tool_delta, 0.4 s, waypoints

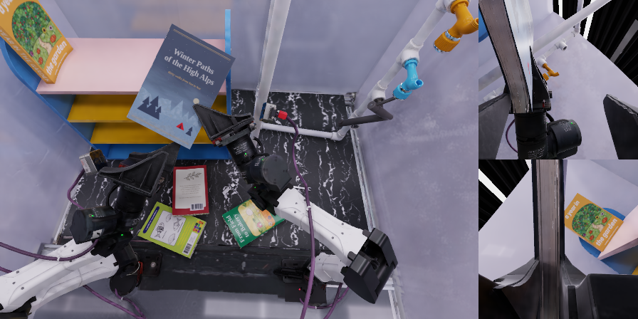R -70 423 325, -47 -54 70, -7 81 58, 16. L -136 438 231, 37 -60 71, -2 -76 -65, 96. Camera 903, 2 90 44, 100 -2 0

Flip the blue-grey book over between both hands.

R503486487491485501484 L506471437506484500500
